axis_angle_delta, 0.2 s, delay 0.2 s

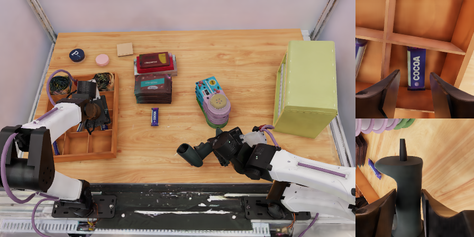R 186 -114 82, 70 16 -70, -58 -44 -68, 35. L 295 287 36, 46 7 -89, 25 -97 5, 42. Camera -187 -27 936, 48 3 -88, 1 -100 -3

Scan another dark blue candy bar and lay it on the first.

right position: 0.0 0.0 0.0; rotation: -0.97 0.25 -0.05 0.1; gripper: 0.0
left position: 0.7 -0.2 -1.1; rotation: -0.08 -1.00 -0.01 1.1; gripper: 4.1
